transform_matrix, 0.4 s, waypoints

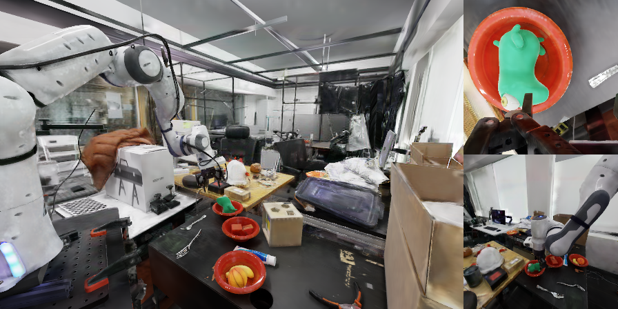R 635 269 169, 15 -13 -98, -96 22 -18, 77. Camera 179 -564 558, 56 80 -20, 82 -57 0
matrix: -0.237 -0.960 0.150 0.635 -0.967 0.219 -0.127 0.269 0.089 -0.175 -0.980 0.169; gripper: 0.077

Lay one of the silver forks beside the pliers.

matrix: -0.567 -0.818 0.098 0.565 -0.824 0.563 -0.066 0.271 -0.001 -0.118 -0.993 0.167; gripper: 0.073
